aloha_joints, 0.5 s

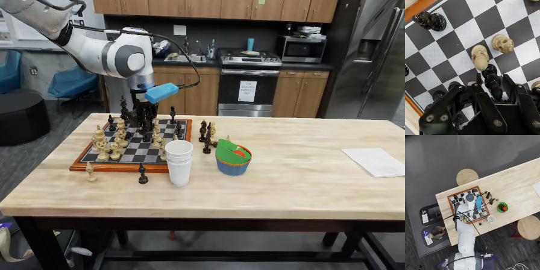R joints -6 17 -4 -110 2 128 -85, 610 -109 66, 0 0 -100, -95 30 0, 40. Camera -68 -456 467, 85 16 -49, 21 -98 3
[-0.107, 0.298, -0.076, -1.911, 0.039, 2.236, -1.477, 0.45]

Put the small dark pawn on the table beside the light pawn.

[-0.107, 0.293, -0.076, -1.915, 0.038, 2.234, -1.477, 0.41]
